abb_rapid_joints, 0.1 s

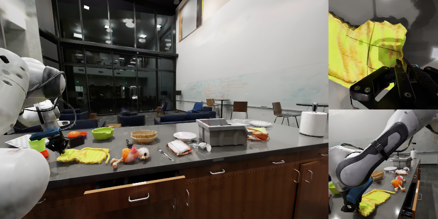R joints 50 42 12 -83 -21 118 31, 577 -398 47, -17 -13 -98, 76 62 -21, 9. Camera -337 -14 416, 44 -89 -12, -90 -44 -1
MoveAbsJ [49.6,41.9,12.2,-83.4,-21.3,118.5,30.8], vmax, fine, tool0;
g_MoveTo 8.7;

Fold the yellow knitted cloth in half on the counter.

MoveAbsJ [49.3,41.2,12.3,-83.5,-20.8,117.8,30.7], vmax, fine, tool0;
g_MoveTo 0.3;
